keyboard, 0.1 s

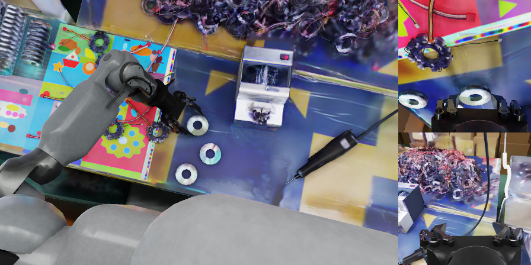R 505 864 75, -9 57 82, 99 0 11, 89. L -8 1110 229, 57 77 -28, 45 -1 89, 61. Camera 1133, 0 98 18, 100 0 0

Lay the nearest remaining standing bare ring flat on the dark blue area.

L> f2 x13
